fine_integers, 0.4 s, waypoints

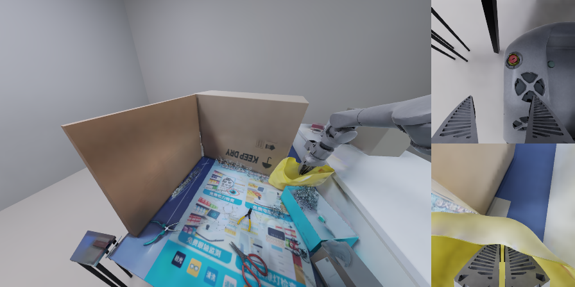R 618 -517 142, 27 0 -96, -5 -100 -1, 8. L 31 278 -290, 26 0 -97, 1 -100 1, 119. Base. Camera 46 23 668, 87 0 -49, 0 -100 1
61759,-51726,14189,-31068,855,-4196,779,3078,27840,-28960,31086,162,4127,11884,0,0,0

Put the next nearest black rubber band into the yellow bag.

62630,-50342,6754,-31158,11,-4151,557,3019,27814,-29025,31110,134,4057,11883,-44,-42,3
